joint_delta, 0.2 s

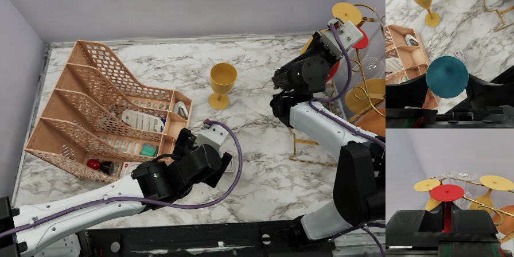R joints 9 98 59 70 68 -24, 432 -398 314, 47 -87 17, -87 -49 -9, 10. L joints -67 90 61 -15 -24 -21, 218 -44 137, 64 -43 -64, -58 -82 -2, 86. Camera 17 -9 797, 40 -1 -92, -5 -100 -1

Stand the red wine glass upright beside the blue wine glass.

R500500500500500500490 L496472539442493494501
